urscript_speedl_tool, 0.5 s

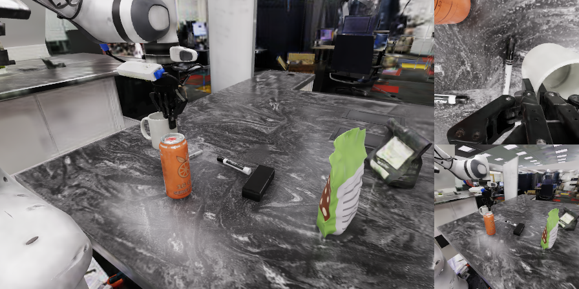R -141 267 646, -1 100 -4, -78 2 62, 7. Camera 397, -1 47 88, 100 3 0

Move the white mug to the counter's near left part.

speedl(in_tool([0.102, 0.100, 0.012, 0.00, -0.01, 0.00]), a=5)
rq_move(255)
